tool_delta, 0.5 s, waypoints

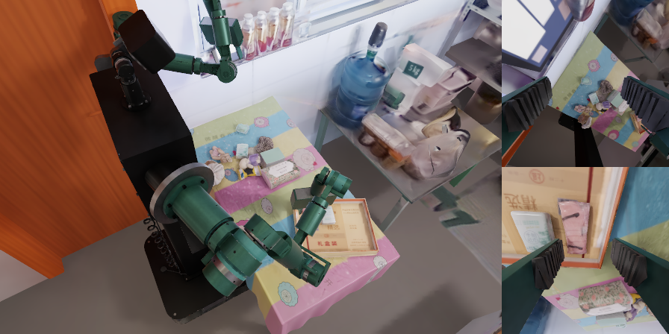R 223 1139 609, -1 99 11, -99 0 -13, 54. L -83 833 1179, 25 96 12, 89 -18 -42, 80. Camera 1230, 0 81 58, 100 0 0

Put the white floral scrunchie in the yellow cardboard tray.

R402578501495487446501 L501498500500500500500
